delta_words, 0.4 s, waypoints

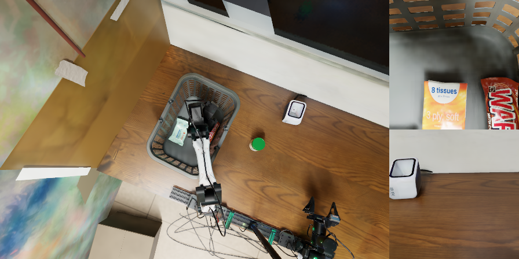R 596 1201 -175, 25 10 96, 97 3 -25, 97. L 57 1201 229, 25 86 44, 85 3 -53, 75. Camera 1390, 0 99 14, 100 0 0

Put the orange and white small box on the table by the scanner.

R right 0 L left 10 down 51 near 4 tipnear 3 cw 1 tipleft 3 close 1
